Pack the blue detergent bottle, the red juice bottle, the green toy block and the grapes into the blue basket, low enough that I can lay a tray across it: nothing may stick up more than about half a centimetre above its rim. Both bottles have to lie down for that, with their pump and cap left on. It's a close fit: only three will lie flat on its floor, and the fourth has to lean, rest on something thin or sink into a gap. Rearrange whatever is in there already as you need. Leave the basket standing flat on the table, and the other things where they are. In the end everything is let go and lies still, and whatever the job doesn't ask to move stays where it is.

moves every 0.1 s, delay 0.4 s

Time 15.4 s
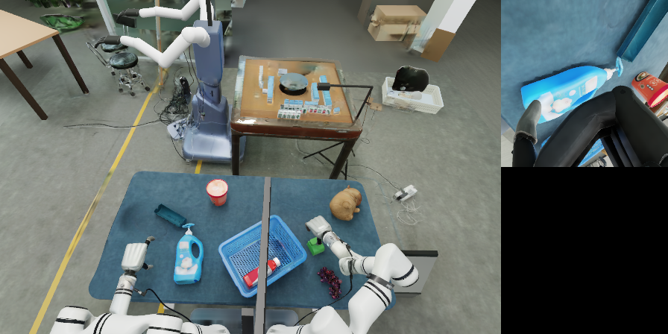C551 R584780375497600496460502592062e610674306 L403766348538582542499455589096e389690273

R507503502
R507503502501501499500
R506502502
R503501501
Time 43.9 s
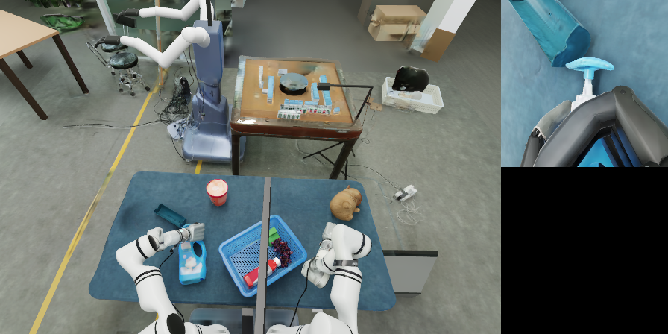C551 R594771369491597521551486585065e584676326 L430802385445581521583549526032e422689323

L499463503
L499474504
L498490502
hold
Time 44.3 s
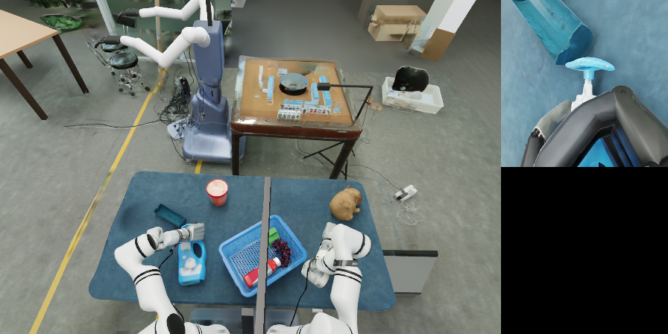C551 R594771369491597521551486585065e584676326 L430799384446581520583549526032e421687323

hold
L498499501
L498499501
hold
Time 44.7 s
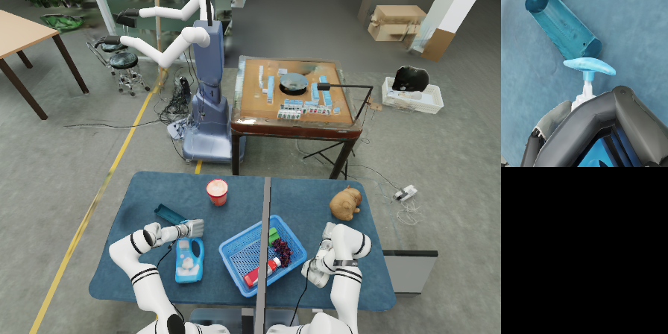C551 R594771369491597521551486585065e584676326 L431791384446581520583549526032e421679323

hold
hold
hold
L506489499
L511478497
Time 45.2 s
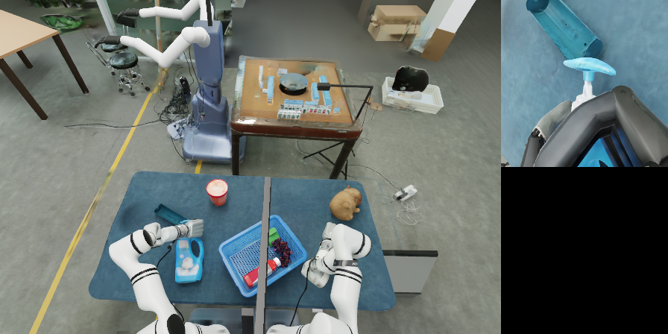C551 R594771369491597521551486585065e584676326 L430791384445581520583549526031e421678323

L519466496
L522461493
L525459489
L525460486
L525461482
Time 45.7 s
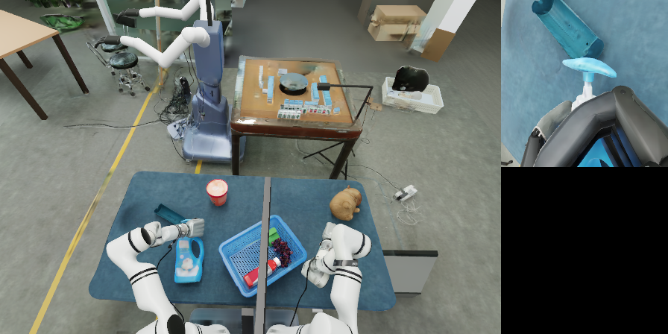C551 R594771369491597521551486585065e584676326 L432787383445581520583550526031e421674322

L524462480
L528463485501503498490
L532463492501507498490
L535464498501511498490
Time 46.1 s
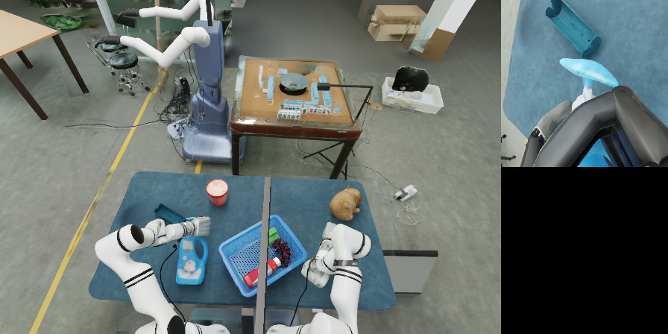C551 R594771369491597521551486585065e584676326 L442770377445581521583550526031e422657316

L536466501502513498490
L537467502502514498490
L538467501501514498490
L538467501501514498490
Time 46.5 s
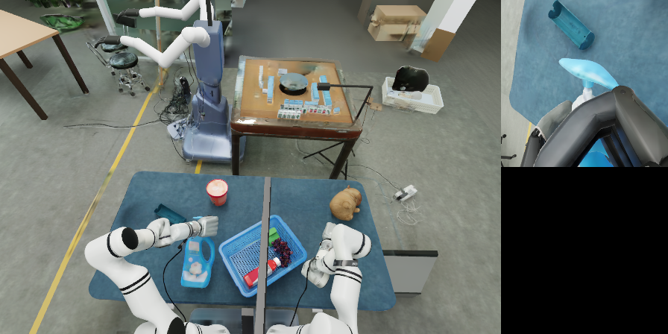C551 R594771369491597521551486585065e584676326 L452757371448582522585547523031e424646310

L538468501501514498490
L539470501502514497490
L540471500502514497490
L538478499501513497490
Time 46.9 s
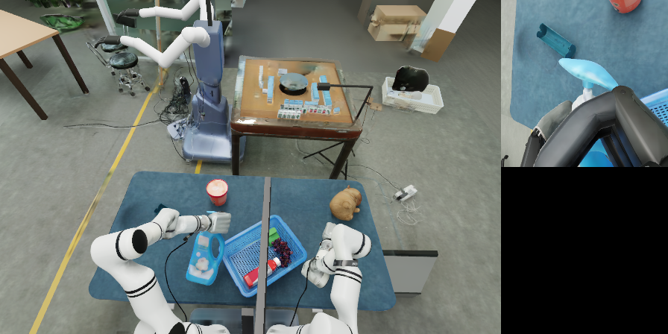C551 R594771369491597521551486585065e584676326 L468742371457584532590543507031e434637306

L537484500502512497490
L531490498501509497490
L533492498501509497490
L536494499502510497490
